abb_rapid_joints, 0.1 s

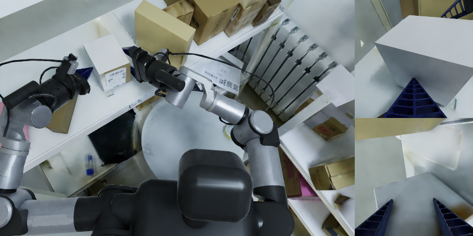R joints -95 -17 52 -72 -50 39 41, 531 270 610, 60 73 -34, -36 -14 -92, 71. L joints 21 88 45 -107 113 43 122, 471 381 616, 82 -39 -41, -49 -85 -18, 0. Camera 6 57 1416, 35 1 -94, 6 -100 2
T_ROB_R: MoveAbsJ [-95.3,-17.0,51.7,-71.5,-49.7,39.0,40.6], vmax, fine, tool0;
T_ROB_R: g_MoveTo 71.0;
T_ROB_L: MoveAbsJ [21.0,88.0,44.9,-106.6,113.5,43.1,122.0], vmax, fine, tool0;
T_ROB_L: g_MoveTo 0.0;

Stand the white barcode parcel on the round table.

T_ROB_R: MoveAbsJ [-96.6,-18.3,50.7,-73.7,-51.7,40.5,40.3], vmax, fine, tool0;
T_ROB_R: g_MoveTo 69.8;
T_ROB_L: MoveAbsJ [20.9,89.0,47.9,-107.3,113.3,44.8,119.6], vmax, fine, tool0;
